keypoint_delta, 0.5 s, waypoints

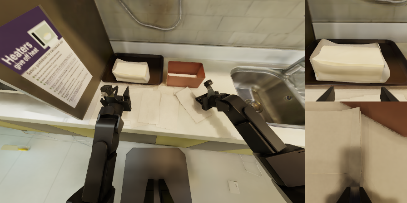R 259 477 290, -33 74 58, 88 2 47, 9. L -131 332 254, 8 9 99, 100 0 -8, 45. Base. Camera 493, 0 87 50, 100 0 0

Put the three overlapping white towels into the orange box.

R507486492487503481469505477 L500500500504499500496499500 B500500500
